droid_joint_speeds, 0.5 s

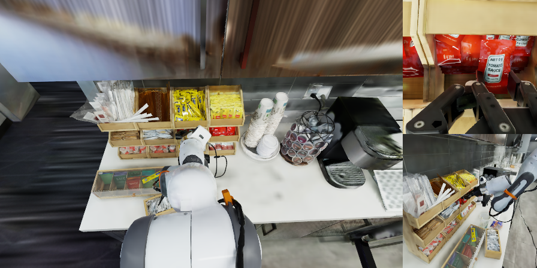R joints 5 22 -2 -127 -5 209 3, 736 50 233, 86 7 -51, -8 100 0, 33. Camera 160 -2 943, 61 0 -79, 1 -100 1

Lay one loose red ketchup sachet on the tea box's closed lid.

[-0.02, -0.29, 0.03, -0.16, -0.02, -0.42, 0.02, 1.00]
